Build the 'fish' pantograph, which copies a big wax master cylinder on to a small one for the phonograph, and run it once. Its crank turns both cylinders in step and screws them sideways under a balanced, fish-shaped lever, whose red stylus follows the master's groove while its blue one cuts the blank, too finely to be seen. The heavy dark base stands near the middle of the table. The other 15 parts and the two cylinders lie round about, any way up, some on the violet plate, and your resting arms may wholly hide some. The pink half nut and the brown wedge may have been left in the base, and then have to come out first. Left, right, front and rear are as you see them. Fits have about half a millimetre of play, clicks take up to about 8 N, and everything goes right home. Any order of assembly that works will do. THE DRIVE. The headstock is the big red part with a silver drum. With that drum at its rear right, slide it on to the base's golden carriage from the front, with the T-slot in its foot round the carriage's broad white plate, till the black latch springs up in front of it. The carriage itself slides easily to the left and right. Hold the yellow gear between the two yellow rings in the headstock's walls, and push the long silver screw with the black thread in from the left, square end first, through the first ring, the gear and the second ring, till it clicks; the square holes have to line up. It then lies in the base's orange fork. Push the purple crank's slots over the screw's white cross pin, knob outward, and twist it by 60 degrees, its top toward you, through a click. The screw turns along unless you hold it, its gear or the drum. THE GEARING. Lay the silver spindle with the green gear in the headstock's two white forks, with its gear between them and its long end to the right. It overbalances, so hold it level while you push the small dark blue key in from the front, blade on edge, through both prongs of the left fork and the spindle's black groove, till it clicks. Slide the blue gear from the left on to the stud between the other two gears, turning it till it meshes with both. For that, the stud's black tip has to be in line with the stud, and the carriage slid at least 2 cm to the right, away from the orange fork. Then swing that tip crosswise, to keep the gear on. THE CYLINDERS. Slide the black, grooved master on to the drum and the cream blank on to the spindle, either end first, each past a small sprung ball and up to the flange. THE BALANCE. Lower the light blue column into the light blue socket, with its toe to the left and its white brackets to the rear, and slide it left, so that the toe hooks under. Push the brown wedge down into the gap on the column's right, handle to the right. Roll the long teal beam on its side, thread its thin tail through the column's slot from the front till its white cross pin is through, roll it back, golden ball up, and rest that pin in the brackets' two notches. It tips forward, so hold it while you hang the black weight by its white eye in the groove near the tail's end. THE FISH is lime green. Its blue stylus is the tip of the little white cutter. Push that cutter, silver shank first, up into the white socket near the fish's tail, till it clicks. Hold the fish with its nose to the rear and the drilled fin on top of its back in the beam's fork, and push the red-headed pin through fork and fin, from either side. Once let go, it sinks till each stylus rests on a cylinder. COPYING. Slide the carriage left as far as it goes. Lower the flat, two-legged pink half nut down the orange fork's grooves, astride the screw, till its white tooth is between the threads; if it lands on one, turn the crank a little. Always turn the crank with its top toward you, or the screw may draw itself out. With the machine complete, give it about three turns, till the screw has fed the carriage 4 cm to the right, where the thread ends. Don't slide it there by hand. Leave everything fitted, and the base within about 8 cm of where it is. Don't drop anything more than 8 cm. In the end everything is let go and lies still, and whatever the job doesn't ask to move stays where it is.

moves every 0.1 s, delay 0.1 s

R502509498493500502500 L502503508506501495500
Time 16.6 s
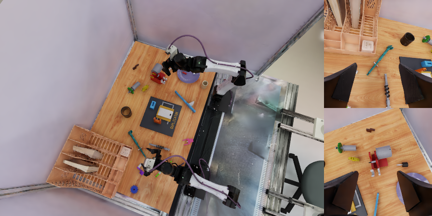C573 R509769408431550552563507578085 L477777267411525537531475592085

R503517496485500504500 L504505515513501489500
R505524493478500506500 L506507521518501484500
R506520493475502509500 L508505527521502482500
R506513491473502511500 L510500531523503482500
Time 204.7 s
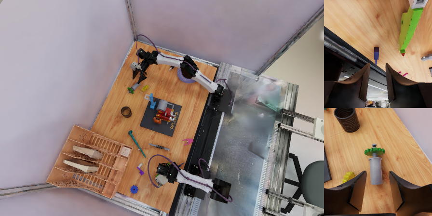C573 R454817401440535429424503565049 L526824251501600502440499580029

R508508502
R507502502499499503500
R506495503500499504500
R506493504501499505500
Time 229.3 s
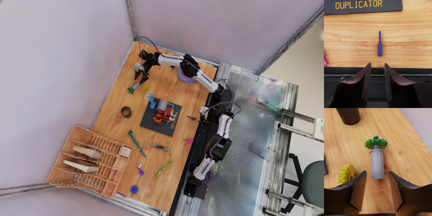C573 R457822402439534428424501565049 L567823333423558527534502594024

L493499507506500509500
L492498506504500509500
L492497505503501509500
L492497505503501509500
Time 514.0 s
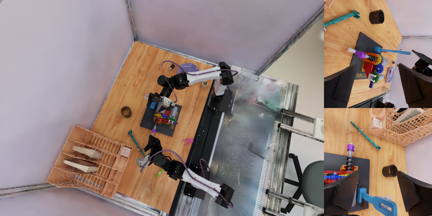C573 R488779336451541423418449525084 L485781288434547559492418556084

R451501489499524493500
R450501488498525494500
R453500488497523496500
R451500485495525497500
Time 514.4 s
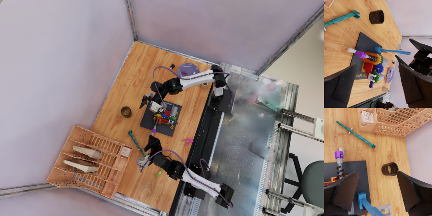C573 R477782331443546432419457540084 L485781288434547559492418556084

R451500484494526498500
R457496486494523501500
R459499488494525501500
R462502491493527501500
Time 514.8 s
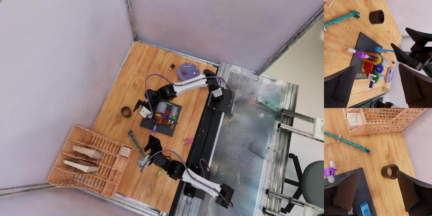C573 R467785326434548441425464555084 L485781288434547559492418556084

R461504496493531501500
R463509500493533500500
R469514508495534499500
R472515515496534499500
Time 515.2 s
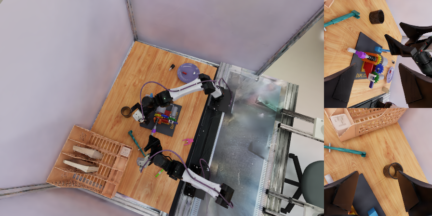C573 R460791324425550455437470572084 L485781288434547559492418556084

R478517522497534499500
R482518526498534500500
R486518528498535501500
R488520528498535502500
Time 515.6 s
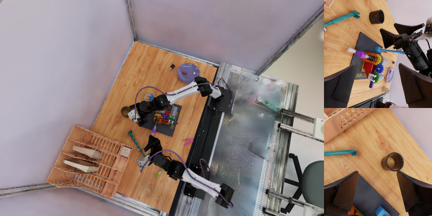C573 R456799330419554476457474587084 L485781288434547559492418556084

R487522526497535503500
R485525525496534503500
R482526524494534504500
R478522523492533506500
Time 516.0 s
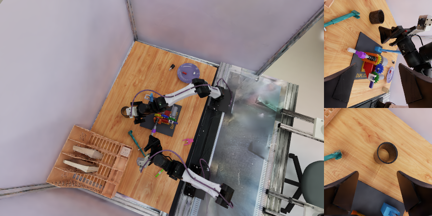C573 R455807337417556498482477596084 L485781288434547559492418556084

R472511520490532509500
R470502518489530511500
R474496514491525510500
R479498516492522509500
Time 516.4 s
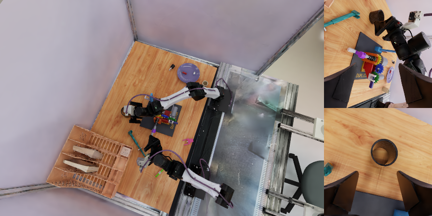C573 R449814339417555512504485599084 L485781288434547559492418556084

R482500517494520507500
R483501518495518506500
R484501517496517506500
R487501517497515505500
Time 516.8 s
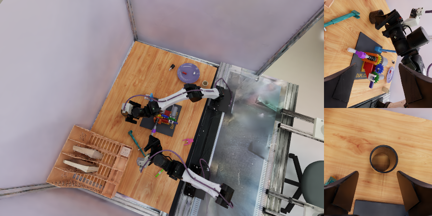C573 R445815340417553517517494598084 L485781288434547559492418556084

R488501517497515505500
R487500516497514506500
R488500516498514506500
R490499515500512505500
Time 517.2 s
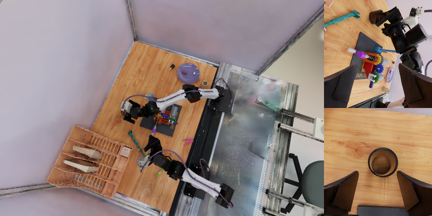C573 R443817341417552521523499597084 L485781288434547559492418556084

R492498514501510505500
R493496513502509504500
R494495513502508504500
R494495513502508504500
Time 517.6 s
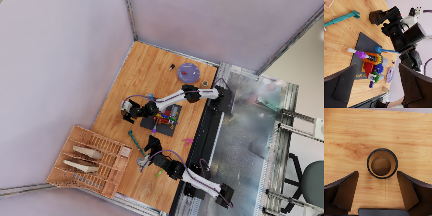C573 R442817341418552522526500597084 L485781288434547559492418556084

R494495513502508504500
R494496512502507504500
R495497509502506503500
R497498506501504502500
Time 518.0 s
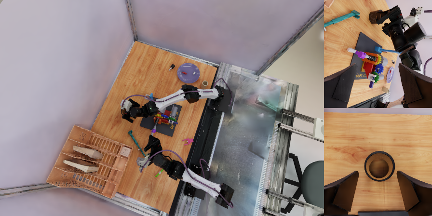C573 R441817343418550526530500595084 L485781288434547559492418556084

R498497502
R499497499
R500498498
R500498498
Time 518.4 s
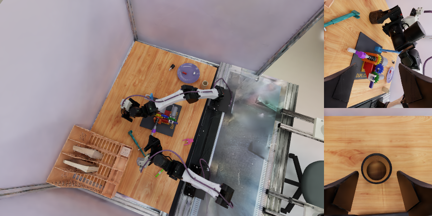C573 R441817345418549530534499594084 L485781288434547559492418556084

R500498498
R500498498
R500498498
R500499498
R500499498
R500499498
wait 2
R497507501
R494513503499499499500
R493518505
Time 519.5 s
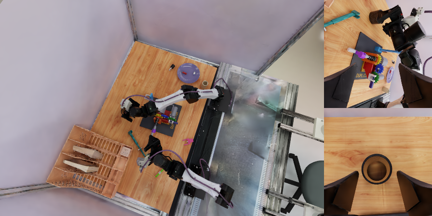C573 R440816345418548530534500594084 L485781288434547559492418556084

R492522505
R492523506
R492519504
R493513502
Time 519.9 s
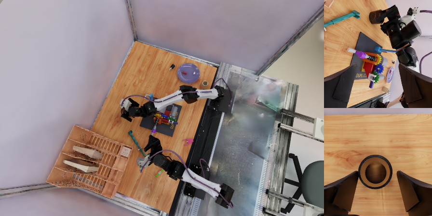C573 R439821346418549530534500594084 L485781288434547559492418556084

R493509501
R493509501
R492511502
R493513503
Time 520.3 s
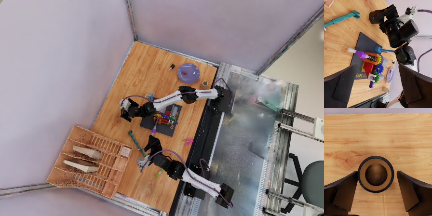C573 R438823346418549529534501594084 L485781288434547559492418556084

R495512503
R497510502
R497506501
R497504501
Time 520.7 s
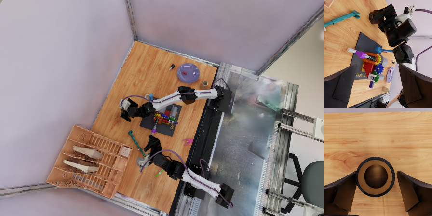C573 R437825347418549530534501594084 L485781288434547559492418556084

R497504501
R498506501
R498506501
R499505501
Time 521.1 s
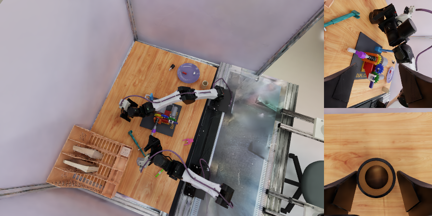C573 R436825347418549529534501594084 L485781288434547559492418556084

R500503501
hold
hold
hold
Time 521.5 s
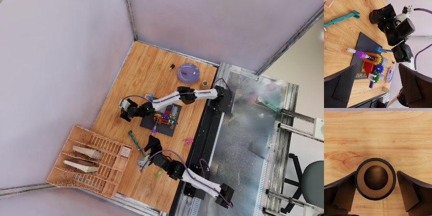C573 R436826347418550528533500594084 L485781288434547559492418556084

hold
R501499500500500499460
R501499500500500499460
R501499500500500499460
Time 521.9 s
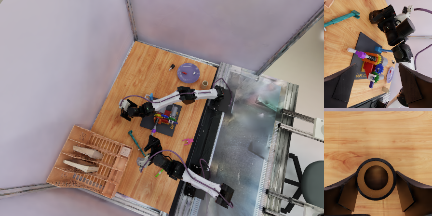C573 R436826347418550528533500594071 L485781288434547559492418556084

R501499500500500499460
R501499500500500499460
R501499500500500499460
R501492500
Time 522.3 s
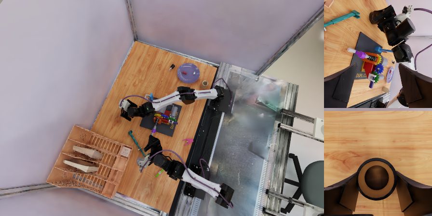C573 R436826347418550528533500595070 L485781288434547559492418556084

R500485500
R500473500
R500463501
R501471501
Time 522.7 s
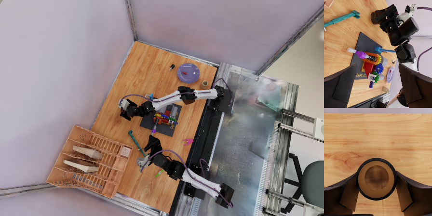C573 R436822347418551528533500595070 L485781288434547559492418556084

R502481501
R503495502
R503498502
R501495501
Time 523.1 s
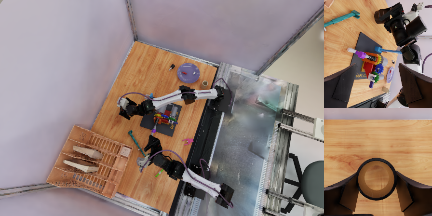C573 R436817347419551528533500595070 L485781288434547559492418556084

R500494501
R500494500
R499494500
R499494500
R499494500
R499494500
R499494500
R499494500
R504475512496501502490
R509456524492501502490
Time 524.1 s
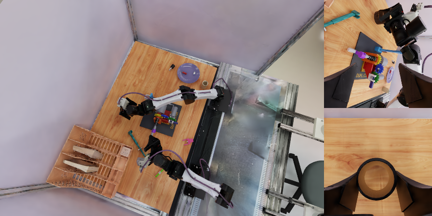C573 R436818347419551528533499595070 L485781288434547559492418556084

R516439534489502501490
R521428540486503502490
R528431537485503501490
R534446530485501498490
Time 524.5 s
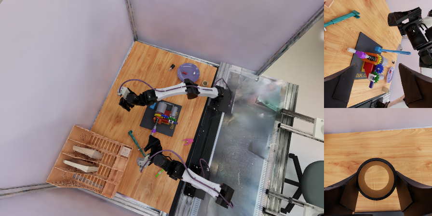C573 R439798359418550526535509593070 L485781288434547559492418556084

R540460524485500496490
R543469521485499494490
R547472520484500494490
R548467520484500495490
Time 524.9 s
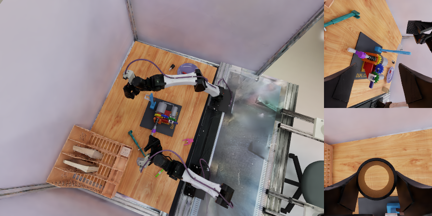C573 R449778369417551522537522590070 L485781288434547559492418556084

R552466518483500496490
R555467515483500496490
R554484512483501493490
R551499509482502491490
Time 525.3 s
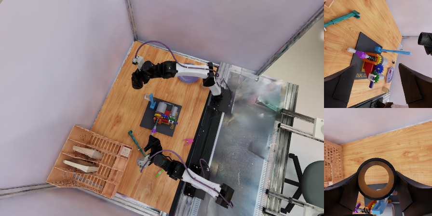C573 R464762378417553516539535585070 L485781288434547559492418556084

R544514505483502489490
R536536503483502484490
R529549503483503482490
R522552501485503482490
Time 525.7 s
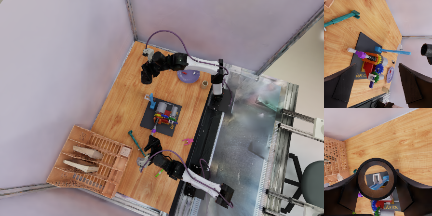C573 R477759383420559513545544578070 L485781288434547559492418556084

R521556500485504481490
R522554499485505482490
R521551499486505483490
R524552500486506482490
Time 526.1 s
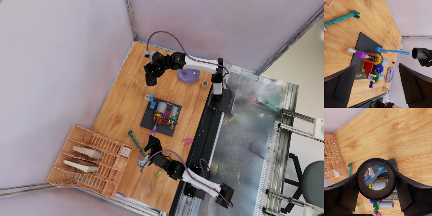C573 R483772386431572508555545570070 L485781288434547559492418556084

R526550499486507483490
R525546498487507484490
R529547497486507483490
R530545497485508483490
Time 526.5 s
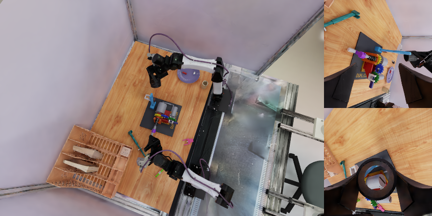C573 R489785387442581505566543562070 L485781288434547559492418556084

R529540496486507484490
R533542495485509483490
R535542493485509482490
R533538492486508483490
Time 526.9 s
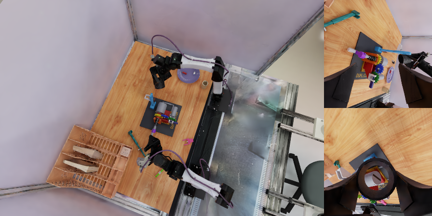C573 R496794389453588501576540552070 L485781288434547559492418556084

R536538492485509482490
R539538491484510481490
R536535490486509483490
R540535488485510481490
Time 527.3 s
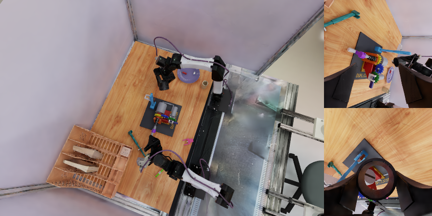C573 R504803389464593495584535541070 L485781288434547559492418556084

R542534486484511481490
R538528486486509483490
R542529485485511481490
R544529484484512480490
